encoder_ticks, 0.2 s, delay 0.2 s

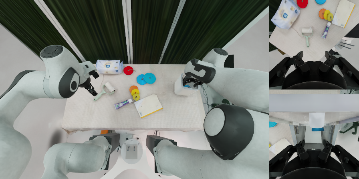R joints -12 9 -7 -129 -1 130 -58, 476 -421 153, -13 1 -99, -9 -100 1, 72. L joints 0 -36 3 -152 1 115 2, 350 266 299, -1 -1 -100, -72 -69 1, 85. Camera 129 -9 889, 36 2 -93, 5 -100 0
1909,2145,1968,585,2034,3528,1388,72,2046,1636,2078,323,2065,3360,2076,85

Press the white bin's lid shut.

1910,2105,1968,620,2030,3455,1390,50,2046,1636,2078,323,2065,3360,2076,85
